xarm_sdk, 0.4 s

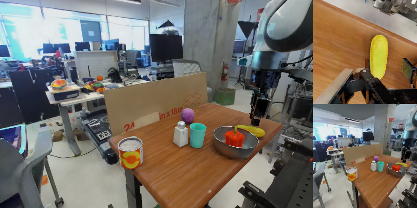R 458 -107 64, 0 2 -100, -47 88 1, 52. Camera 266 426 293, 77 -54 -34, -57 -82 -1
arm.set_servo_cartesian([458.1, -107.1, 63.9, 179.1, 0.5, -151.7])
arm.set_gripper_position(506)

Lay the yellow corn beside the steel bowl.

arm.set_servo_cartesian([466.1, -109.1, 20.0, 179.9, 0.3, -153.2])
arm.set_gripper_position(512)
